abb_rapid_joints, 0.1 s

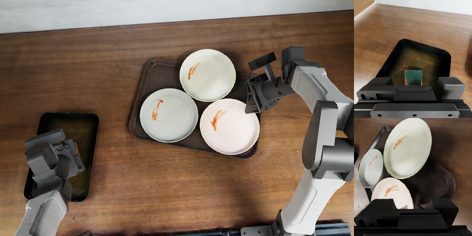R joints -10 119 80 -44 -34 -34, 379 -238 26, 21 53 -82, 49 -79 -38, 28. L joints 18 72 19 7 2 2, 261 329 22, 67 18 -72, 26 -97 0, 40. Camera 37 10 884, 36 -1 -93, -8 -100 -2
T_ROB_R: MoveAbsJ [-9.7,118.9,80.5,-43.6,-33.7,-33.8], vmax, fine, tool0;
T_ROB_R: g_MoveTo 28.0;
T_ROB_L: MoveAbsJ [18.2,72.4,19.5,6.7,1.9,2.5], vmax, fine, tool0;
T_ROB_L: g_MoveTo 40.4;

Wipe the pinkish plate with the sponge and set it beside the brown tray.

T_ROB_R: g_MoveTo 27.7;
T_ROB_L: MoveAbsJ [18.3,71.7,19.8,6.0,2.2,2.4], vmax, fine, tool0;
T_ROB_L: g_MoveTo 0.0;
